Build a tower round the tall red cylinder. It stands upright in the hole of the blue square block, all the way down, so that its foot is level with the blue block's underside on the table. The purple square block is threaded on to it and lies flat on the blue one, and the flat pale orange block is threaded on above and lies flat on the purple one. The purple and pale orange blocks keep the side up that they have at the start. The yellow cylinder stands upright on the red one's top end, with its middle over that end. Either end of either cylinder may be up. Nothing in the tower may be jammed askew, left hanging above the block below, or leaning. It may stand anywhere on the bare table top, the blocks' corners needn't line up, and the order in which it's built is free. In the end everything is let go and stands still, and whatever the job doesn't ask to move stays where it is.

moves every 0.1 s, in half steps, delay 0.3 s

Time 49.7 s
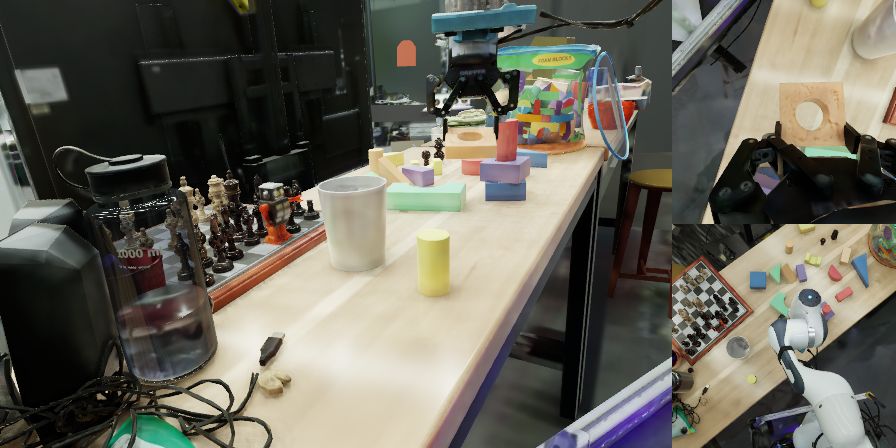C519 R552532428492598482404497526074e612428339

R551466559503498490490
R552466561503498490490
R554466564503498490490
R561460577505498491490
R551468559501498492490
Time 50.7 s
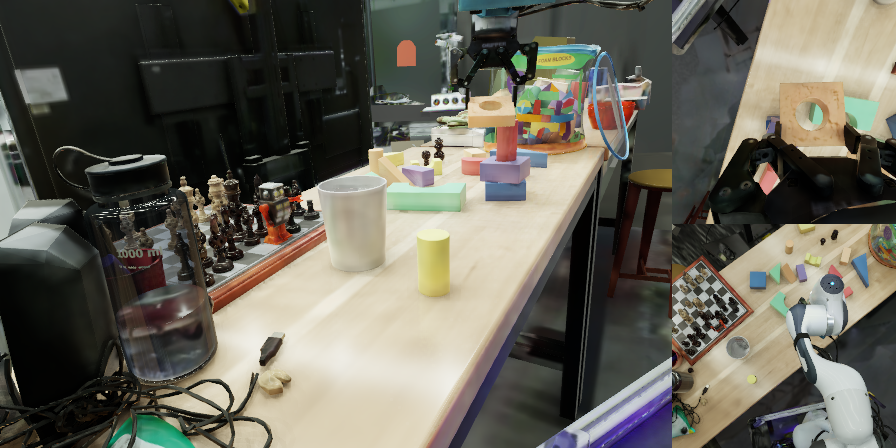C519 R567523449495600494404497526074e611428343

R552478564503498490490
R540482552503498490490
R533496543501498492490
R528506534502498493490
R525510529501498494490
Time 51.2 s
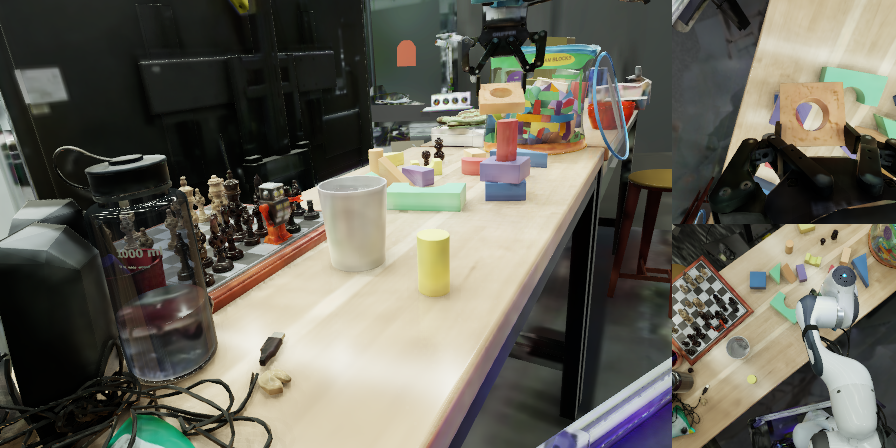C519 R574519459497600499403497526074e610428347

R527512525501498494490
R524512522500498493490
R523512517500498493490
R521514514500498493490
R521512511501498494490
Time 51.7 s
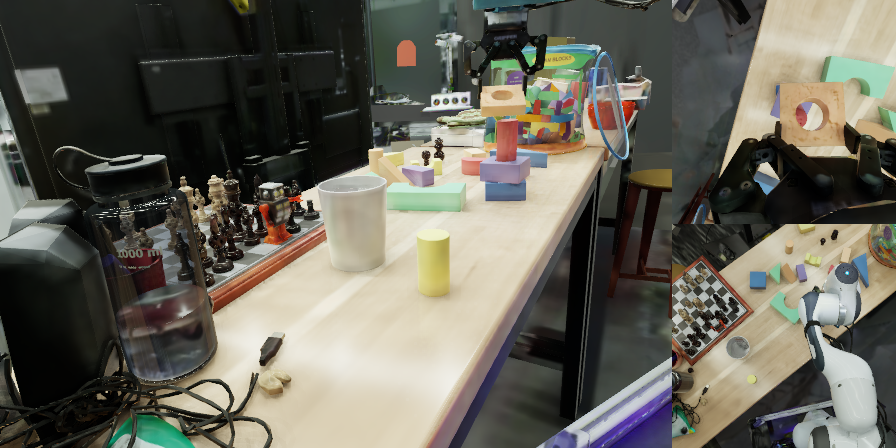C519 R576521463497600500403497526074e610428350

R520506510
R520502507
R521498504
R521498504
R521498504
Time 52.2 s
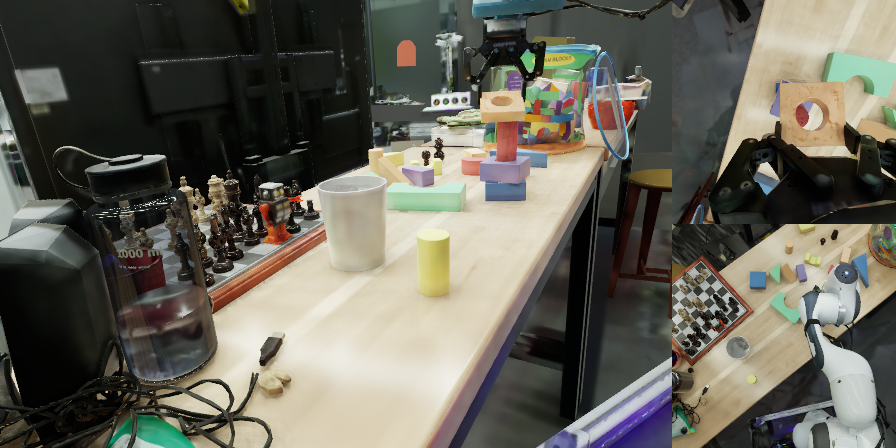C519 R576523464498600500403498525074e609428351

R518498504
R511498501
R506498501
hold
hold
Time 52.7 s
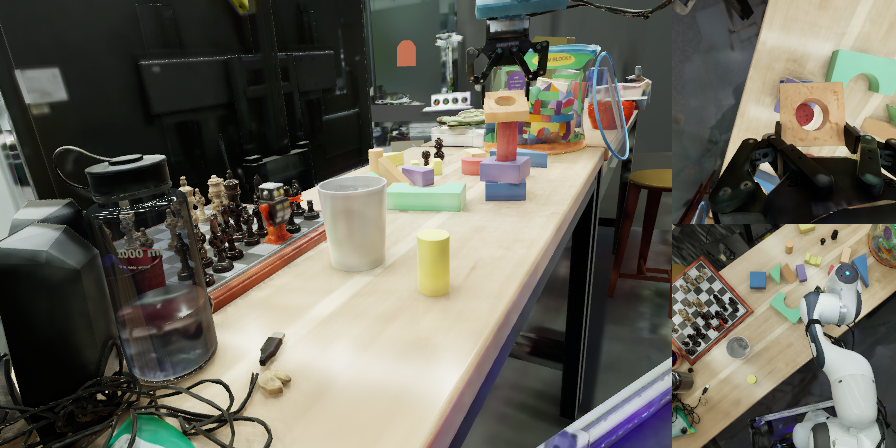C519 R578523465500600501403499525074e609428351

hold
R502504499
R503510498
R503516500
R504520502
R502520506
R503518510
R503516513
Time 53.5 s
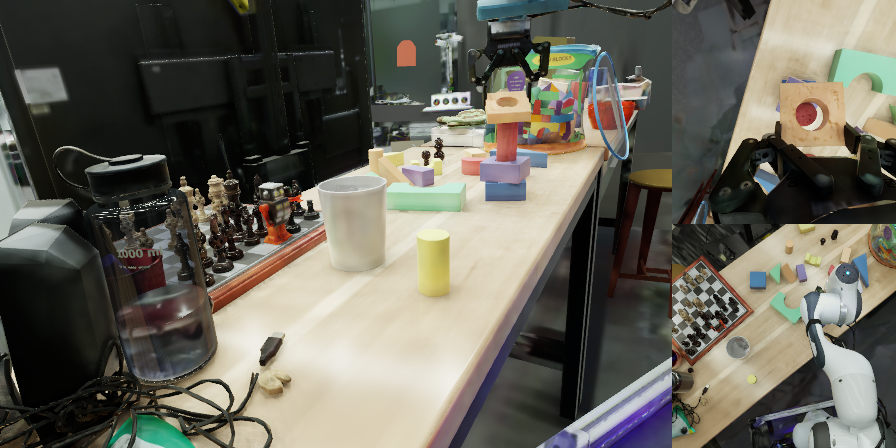C519 R579525465500600500403500525074e609429352

R501514517
R501512517
R499510518
R498508517497502502490
R498508517492502503490
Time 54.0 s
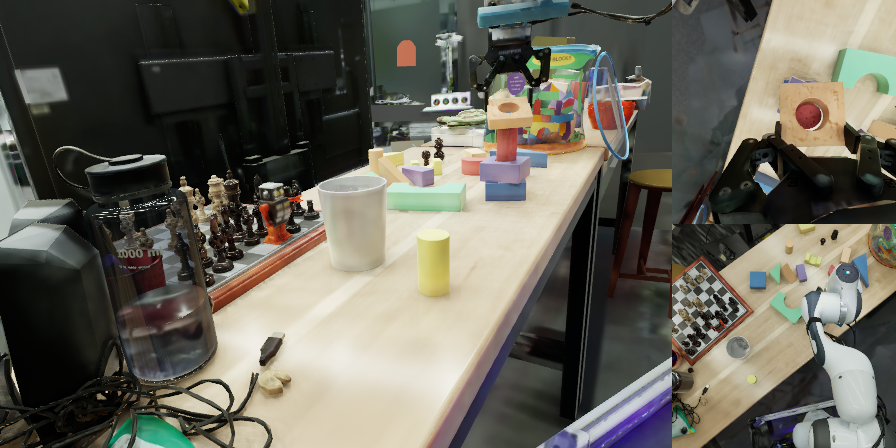C519 R580527465501600499403501525074e609429354

R498508517486500505490
R495508516480500507490
R492506516477502510490
R489506516476502511490
R489506516475502509490
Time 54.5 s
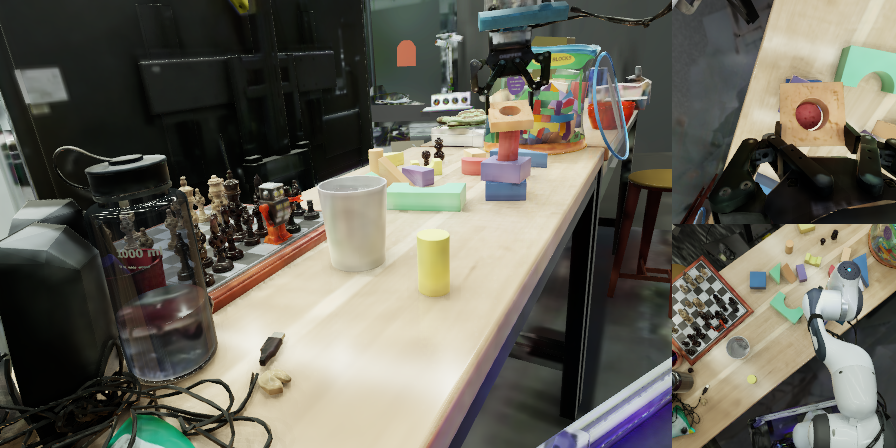C519 R581529466501600494403502524074e608429358

R489508516475502509490
R487508515475502509490
R487508515476502511490
R487510515476502511490
R488510517476502511490
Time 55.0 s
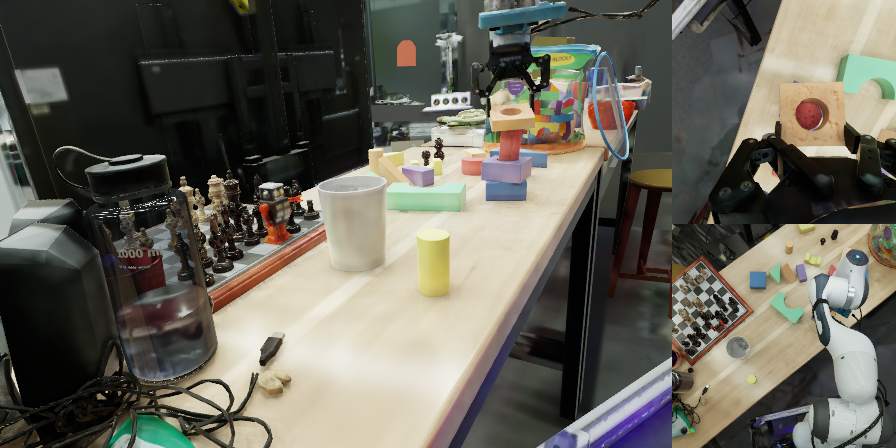C519 R581530467497598480403502525074e605432367

R488510517476502511490
R488512517476502511490
R487512515477502510490
R485514514477502510490
R484510512483502508490
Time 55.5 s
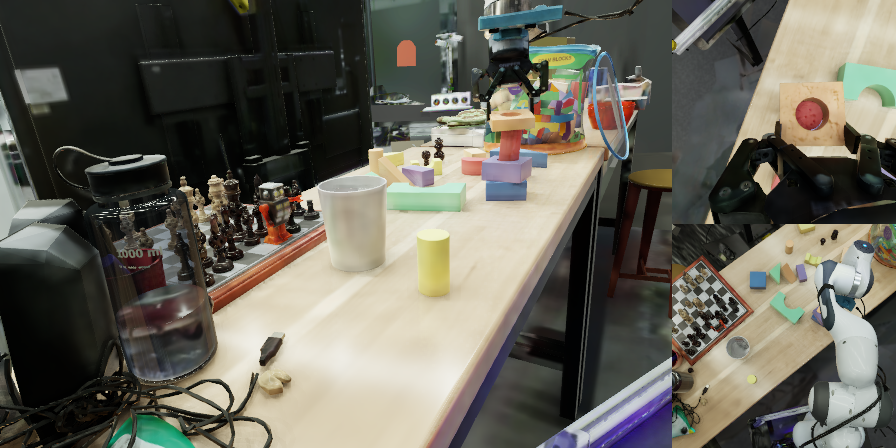C519 R582532468493594466403502524074e603435376

R484504512489502506490
R484500512495502506490
R485496509496502505490
R485494507
R486494505
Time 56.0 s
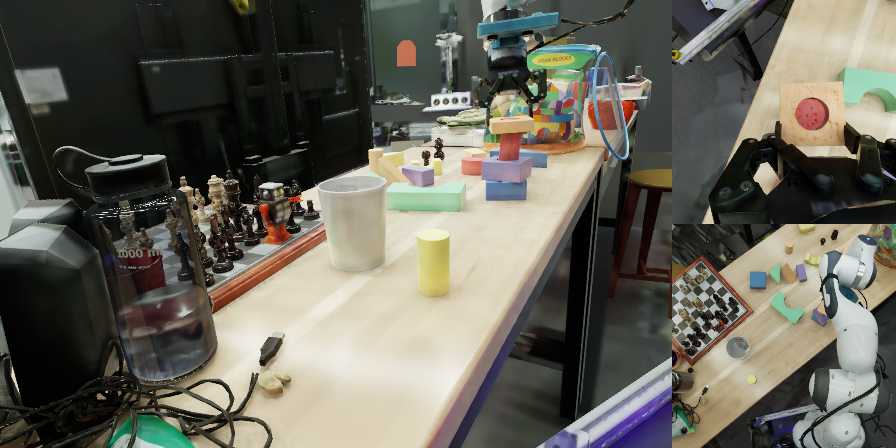C519 R582535469492590457403502524074e602439383

R488498504
R492500503
hold
hold
hold
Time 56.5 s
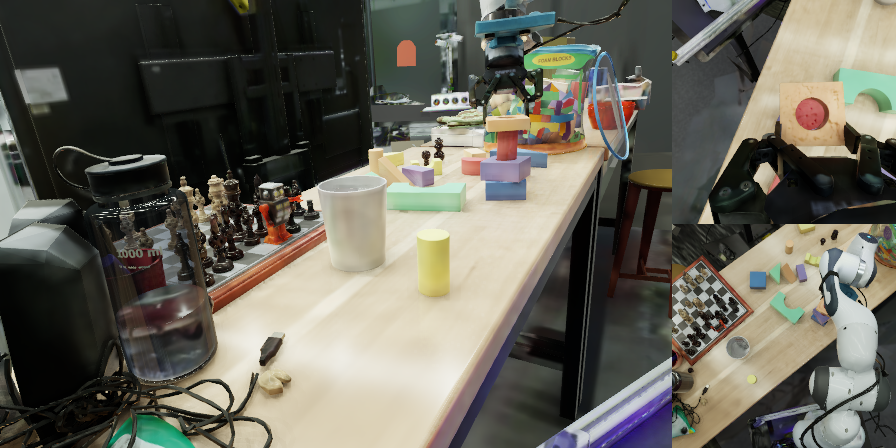C519 R580534470489589456403500525074e602440385

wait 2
R499506496
R500514493503500500490
R498532491
R499548488504500499490
R497546490
R496548488
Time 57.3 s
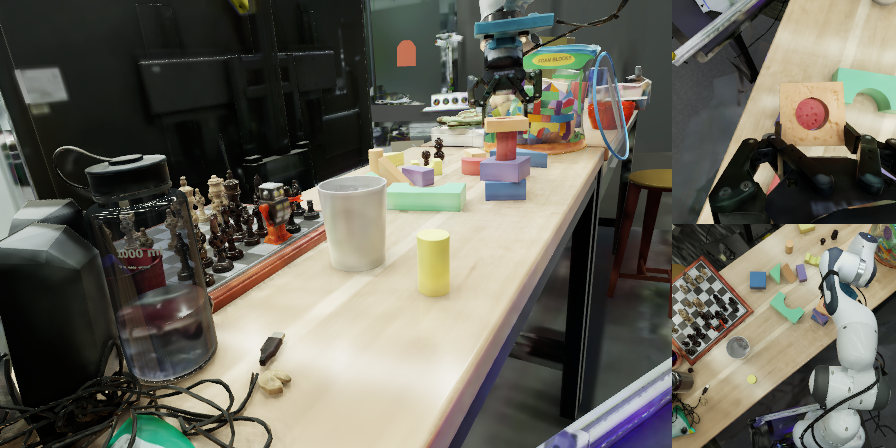C519 R580535470489589456403501525074e601440385

R494546489507498500490
R493544490507498500490
R493536490507498500490
R493532490507498500490
R493530490
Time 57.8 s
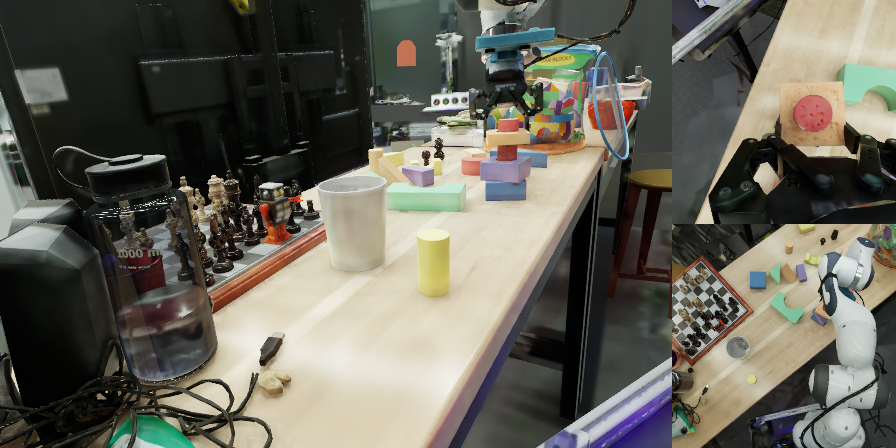C519 R580542469489589456403501525074e601441386

R493528490
R493528490
R491526492
R491526492
R492522493
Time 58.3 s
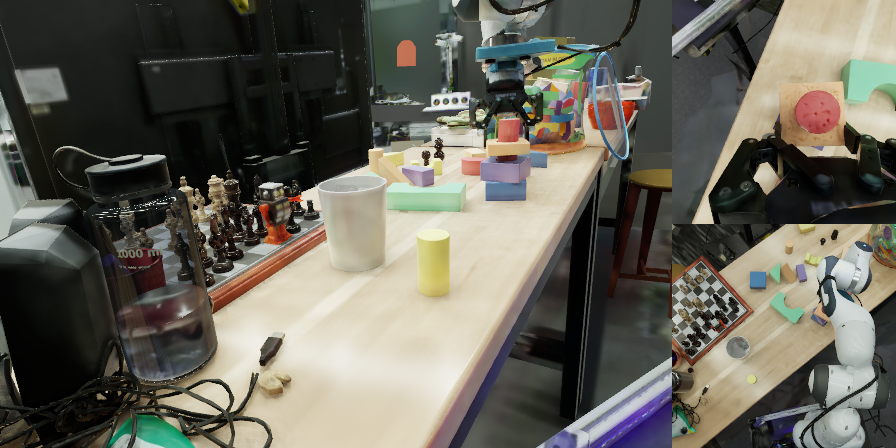C519 R580546468489590457403501525074e601441386

R492516493
R494512495
R494510495
R494510495
R494510495
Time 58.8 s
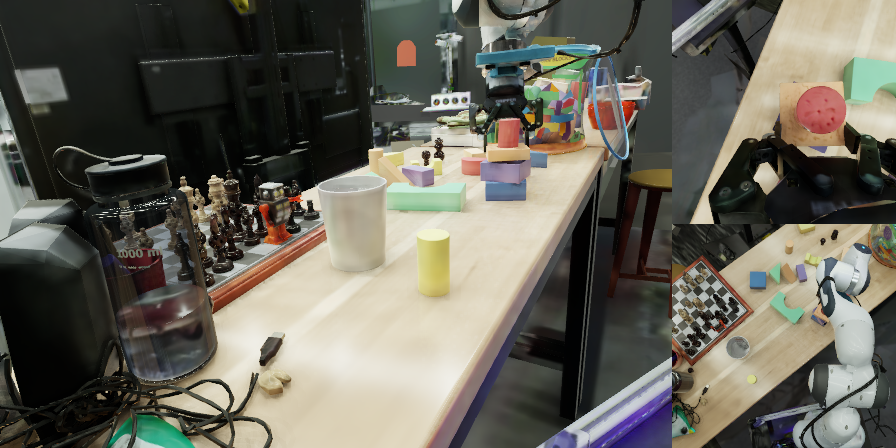C519 R580548467489590457403501525074e601441386

R492508493
R495502494
R498498494
R501498494
R501498494
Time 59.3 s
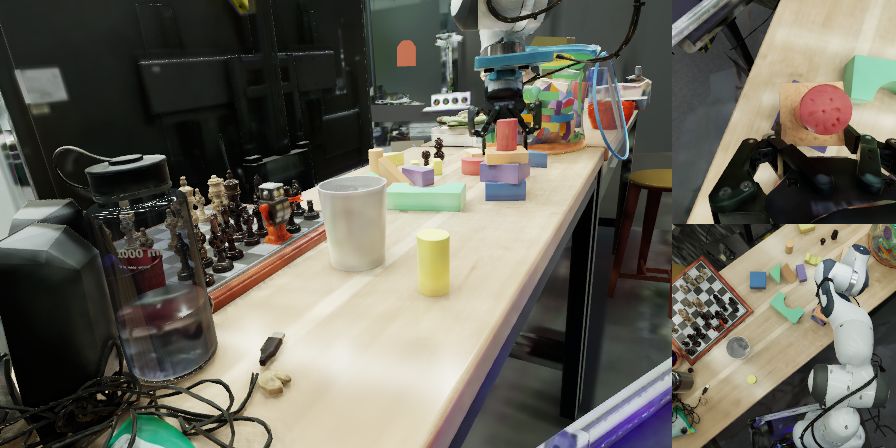C519 R579549468490590458403500525074e601441386

hold
hold
hold
hold
hold
